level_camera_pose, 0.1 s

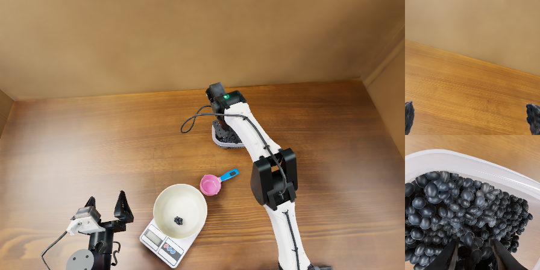R 100 785 434, 21 96 20, 91 -26 33, 22. L -274 670 156, -10 8 99, 96 -25 11, 88. Camera 865, -1 88 47, 100 1 0
R525696359521596520591474533022 L432667289490508599596475511088

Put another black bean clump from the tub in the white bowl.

R521688357508598520597487521020
